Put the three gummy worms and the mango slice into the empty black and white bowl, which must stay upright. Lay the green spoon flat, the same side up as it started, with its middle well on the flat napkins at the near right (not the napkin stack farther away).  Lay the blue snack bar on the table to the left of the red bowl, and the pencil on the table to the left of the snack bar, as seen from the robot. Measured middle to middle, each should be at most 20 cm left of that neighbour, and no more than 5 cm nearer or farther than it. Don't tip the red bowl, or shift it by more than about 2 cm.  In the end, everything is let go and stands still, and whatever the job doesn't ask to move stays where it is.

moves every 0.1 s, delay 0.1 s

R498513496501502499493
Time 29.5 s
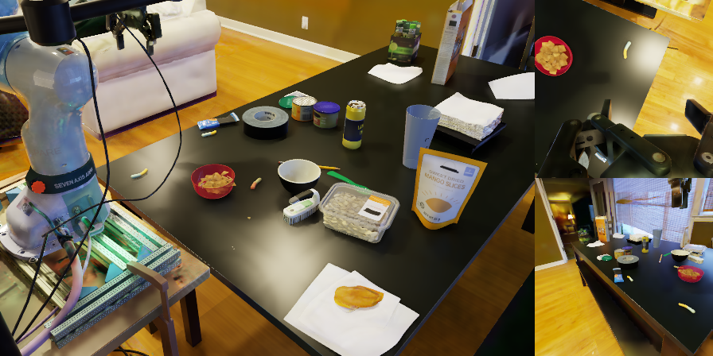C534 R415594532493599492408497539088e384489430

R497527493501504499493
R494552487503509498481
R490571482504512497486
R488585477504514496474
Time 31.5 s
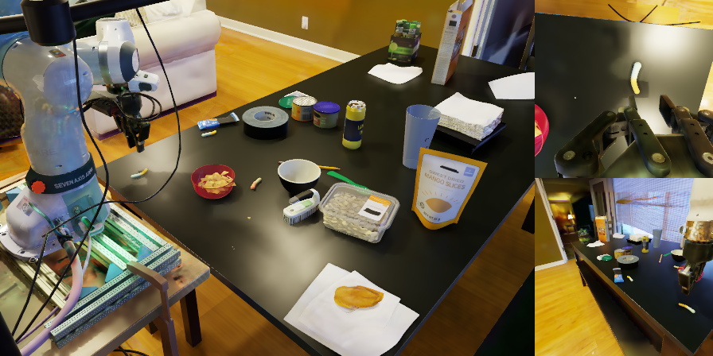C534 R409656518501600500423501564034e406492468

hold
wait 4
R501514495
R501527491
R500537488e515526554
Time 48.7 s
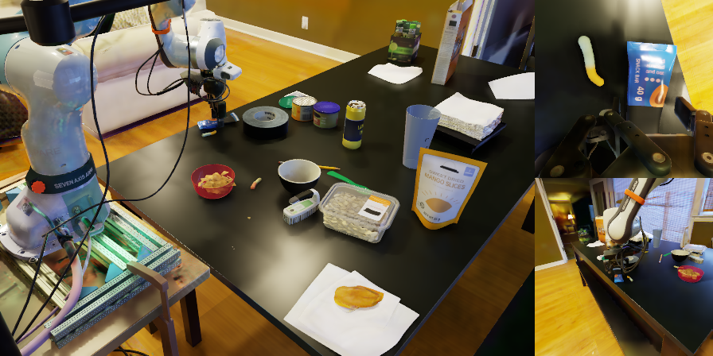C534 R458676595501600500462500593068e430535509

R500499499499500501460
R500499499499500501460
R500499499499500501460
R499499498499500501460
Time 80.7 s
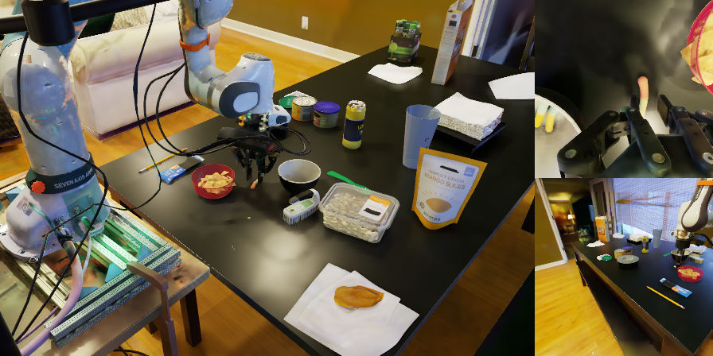C534 R492674504498600500408498540030e448512468

R504509503500501497500
R504507503500501497500
R504506502501501497500
R504506502501501497500
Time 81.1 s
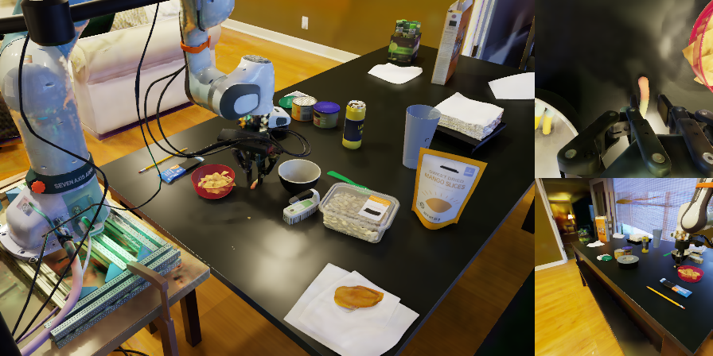C534 R492674505498600500408498540030e449513469

R504506501501501497500
R503505501
R501504501
R501502501
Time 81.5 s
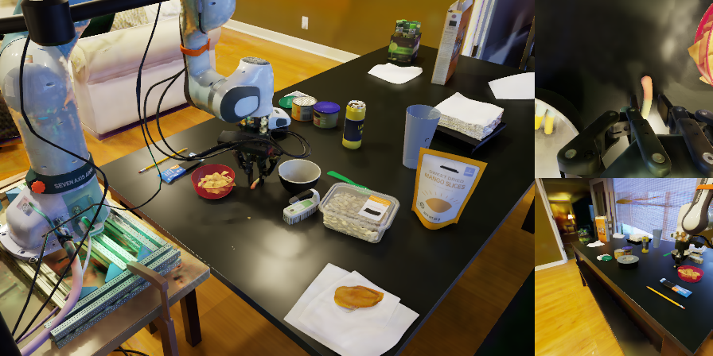C534 R493676505500600501409500540030e450513469

hold
hold
hold
hold
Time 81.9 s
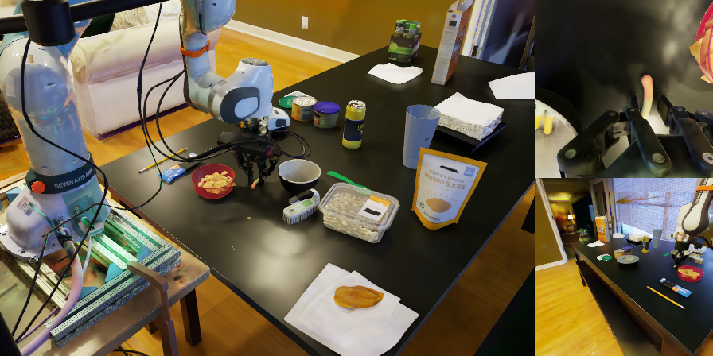C534 R493676505500600501409500541030e450514470

hold
R499500500500500500470
R499499500500500500470
R499499500500500500473
R499500499499500500483
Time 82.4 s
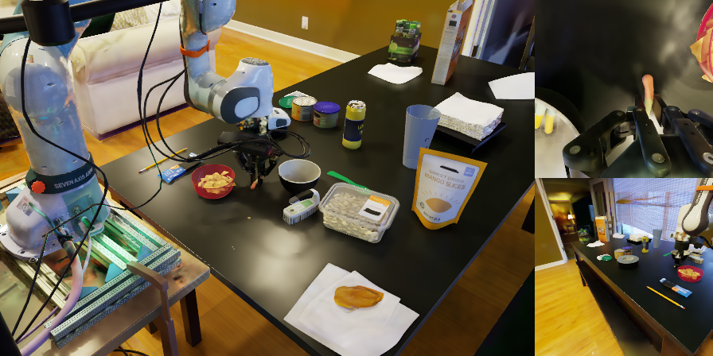C534 R493676505500600501409500541013e450514470

R499487499499500500487
R499475499499500500487
R501450499500501500487
R501427497499502501490
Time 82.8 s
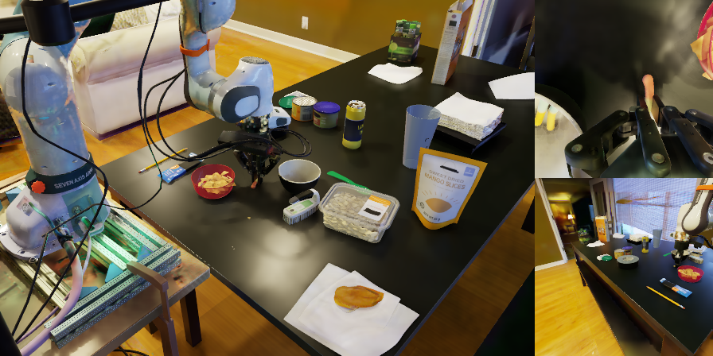C534 R495673506502600501409501540013e447511468

R514416490499512502490
R528414482499521502490
R545437475500532502490
R558462474500540502490
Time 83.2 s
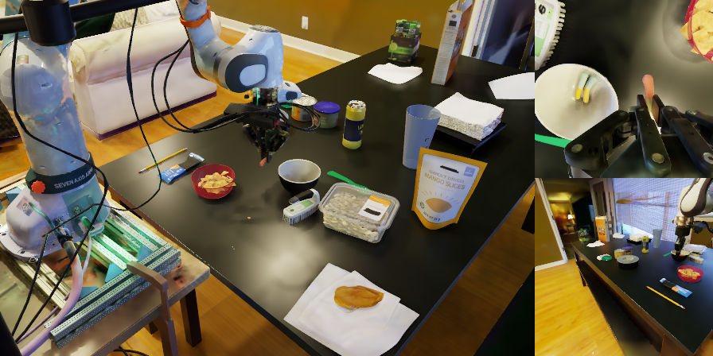C534 R504652504503600500417502556013e440503462

R556493478500539503490
R551515483500535504490
R533528492501523504490
R518533499501514504490
